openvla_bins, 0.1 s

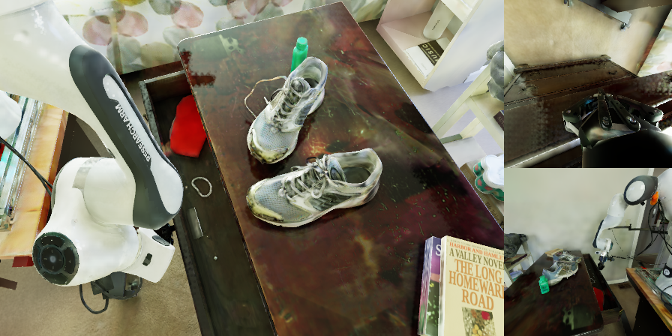R -181 137 775, 21 7 98, -31 -94 13, 0. Camera 655, 1 -46 -89

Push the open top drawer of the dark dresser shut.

137 125 130 130 133 127 0
